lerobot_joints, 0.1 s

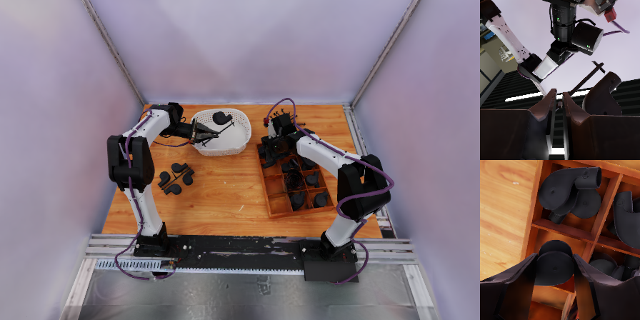R joints 26 101 71 -29 -5 5, 357 -109 88, 41 30 -86, 41 -90 -12, 40. L joints -4 116 93 -68 78 -63, 356 109 244, -7 -98 -21, 90 -15 41, 4. Camera -110 -2 853, 51 3 -86, 2 -100 -2
{"right_j1.pos": 26.4, "right_j2.pos": 101.1, "right_j3.pos": 71.3, "right_j4.pos": -29.3, "right_j5.pos": -5.0, "right_j6.pos": 4.9, "right_grip.pos": 45, "left_j1.pos": -3.6, "left_j2.pos": 116.2, "left_j3.pos": 92.8, "left_j4.pos": -68.0, "left_j5.pos": 78.0, "left_j6.pos": -63.3, "left_grip.pos": 4}

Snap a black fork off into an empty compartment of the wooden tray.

{"right_j1.pos": 26.1, "right_j2.pos": 101.1, "right_j3.pos": 70.2, "right_j4.pos": -29.6, "right_j5.pos": -4.7, "right_j6.pos": 4.4, "right_grip.pos": 0, "left_j1.pos": -3.6, "left_j2.pos": 116.2, "left_j3.pos": 92.8, "left_j4.pos": -68.0, "left_j5.pos": 78.0, "left_j6.pos": -63.3, "left_grip.pos": 0}
